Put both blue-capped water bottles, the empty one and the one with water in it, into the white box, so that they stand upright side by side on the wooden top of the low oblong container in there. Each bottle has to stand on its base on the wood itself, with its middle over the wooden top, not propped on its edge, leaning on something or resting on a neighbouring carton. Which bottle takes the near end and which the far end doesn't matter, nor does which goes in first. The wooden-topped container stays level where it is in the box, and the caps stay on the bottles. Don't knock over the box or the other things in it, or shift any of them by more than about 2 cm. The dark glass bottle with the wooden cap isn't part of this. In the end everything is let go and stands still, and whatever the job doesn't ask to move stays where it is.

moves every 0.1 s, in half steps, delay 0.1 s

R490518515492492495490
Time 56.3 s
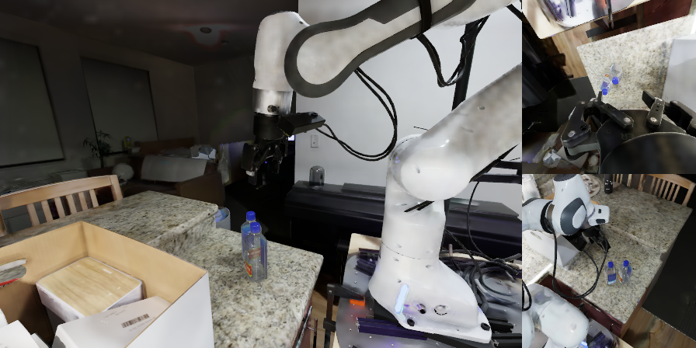C514 R504539383491597522435511425088e623456331

R481538530485482492490
R471560543477476488484
R463574551471472487492
R459580548471472485484
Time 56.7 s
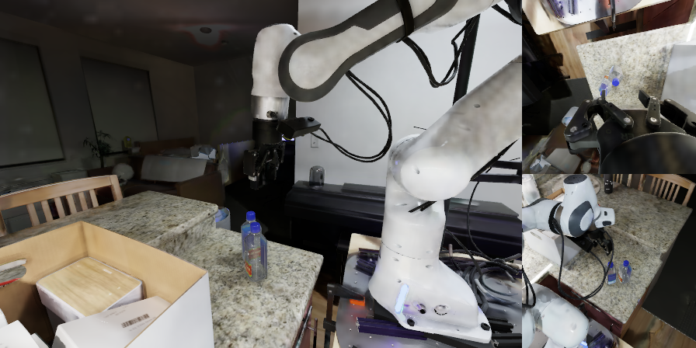C514 R504544386493599515441508420072e618452335

R460576540473472485491
R461562530477478490493
R466552519484486494500
R469542513490492499500
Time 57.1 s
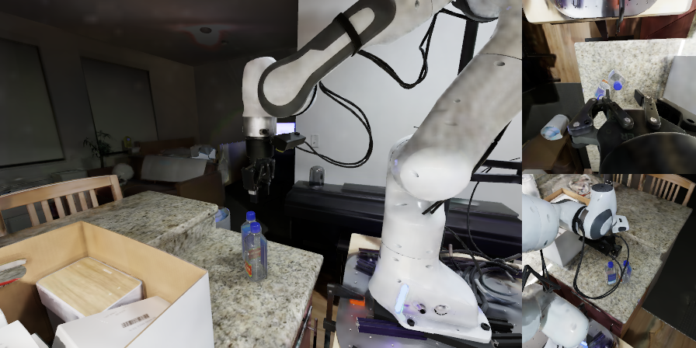C514 R501556392500600503451503413060e604445344

R475534508494494501500
R479526504496496502500
R481520504
R484512502
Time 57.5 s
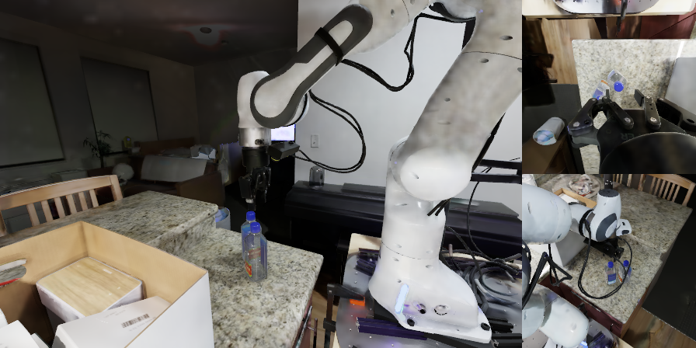C514 R499562393501600501453502412060e597443348

R486510503
R486512503
R488514503
R488514503
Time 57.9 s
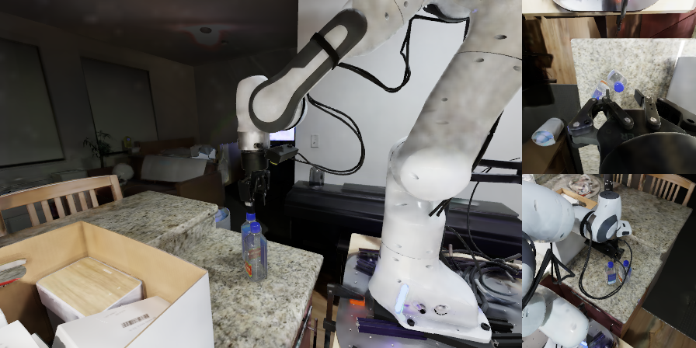C514 R499564393502600501453501412060e594443350

R490510501
R492506501
R492502501
R492500501
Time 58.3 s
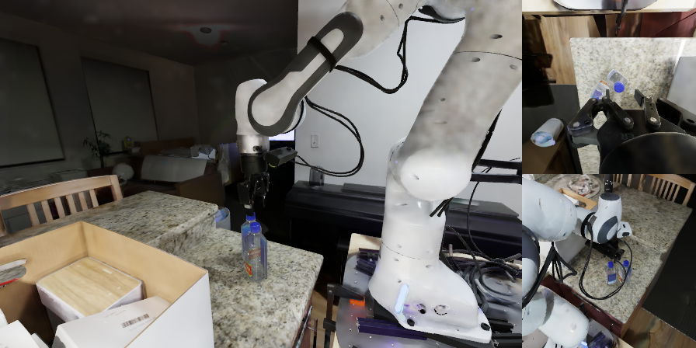C514 R498566393502600500453501412060e593443350

R492498501
R494500499
R496500500
hold
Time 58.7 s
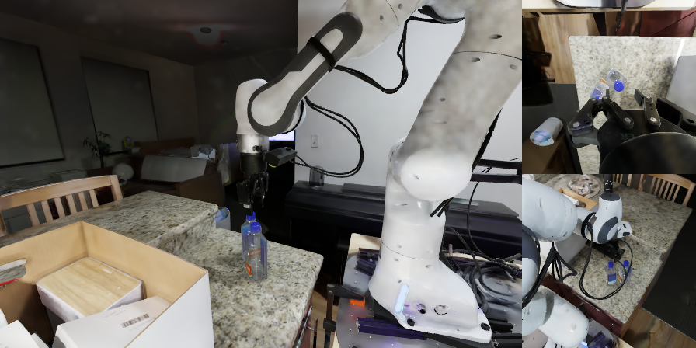C514 R497566394500600500454500411060e593443351

hold
hold
hold
R500520500
R500538500
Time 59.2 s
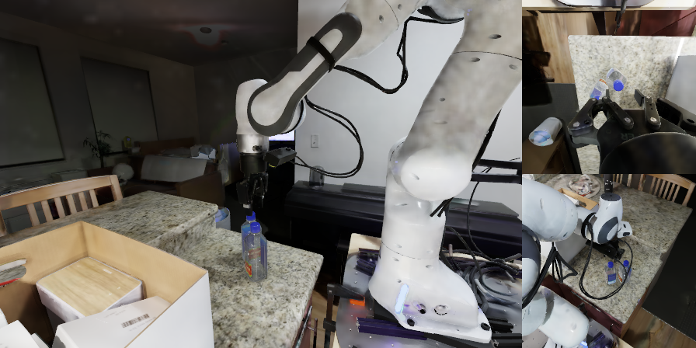C514 R497566394500600500454500411060e592443351

R500540500
R502544500
R500540500
R500536500
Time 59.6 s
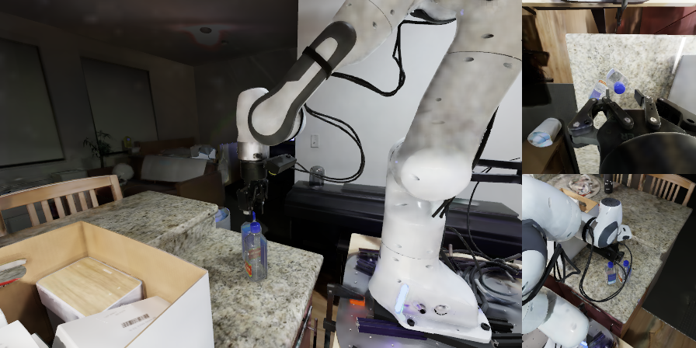C514 R497571394500600500454500411060e589442353

R500528500
R500524500
R500520500
R500520500
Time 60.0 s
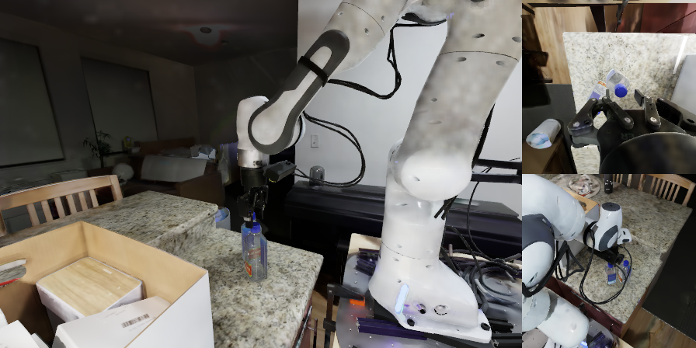C514 R497576394500600500454500411060e586442354

R500520500
R500518500
R500518500
R500512500
